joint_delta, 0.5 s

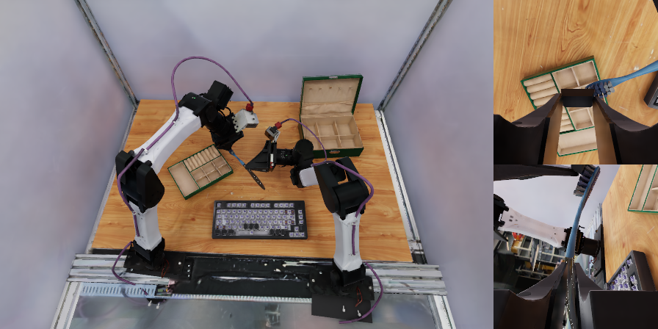R joints 24 124 61 76 -71 85, 320 26 158, -9 99 7, 27 9 -96, 9. L joints -25 110 110 -66 15 42, 382 105 186, 23 -40 -89, -93 -36 -8, 30. Camera -146 -47 954, 50 9 -86, 13 -99 -3

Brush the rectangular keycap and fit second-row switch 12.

R500500500498502498491 L500495492507502524470
